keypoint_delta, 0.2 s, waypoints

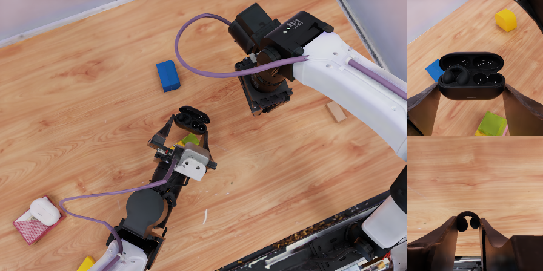R 121 656 241, -5 99 12, 94 1 33, 26. L -29 626 186, 38 -1 92, 89 28 -37, 68. Camera 755, 0 96 26, 100 0 0

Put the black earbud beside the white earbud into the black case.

R467452477502494544498496519 L500500500488497505512504495
